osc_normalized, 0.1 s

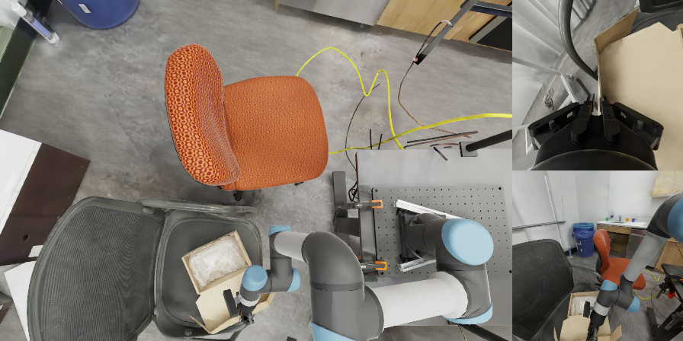R 624 295 604, 19 63 -75, 36 -76 -54, 12. Camera 557 -74 1868, 0 -15 -99, -100 2 0

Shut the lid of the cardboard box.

[-0.003, 0.004, 0.000, -0.012, -0.005, -0.001, 0.72]
